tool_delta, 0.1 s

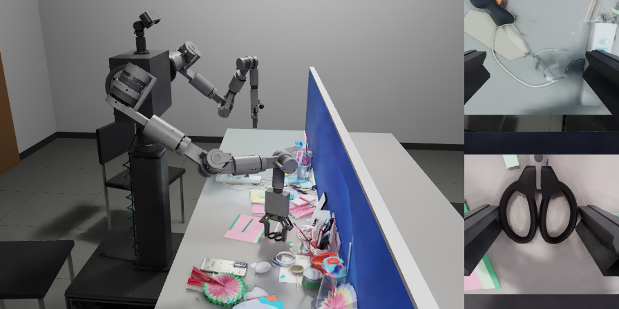R 177 910 1513, -1 100 1, 87 1 -50, 63. L 128 648 2245, 4 100 -1, -9 -1 -100, 74. Camera 917, 0 34 94, 100 0 0

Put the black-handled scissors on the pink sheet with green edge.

R501501499500500500459 L500500500500500500500
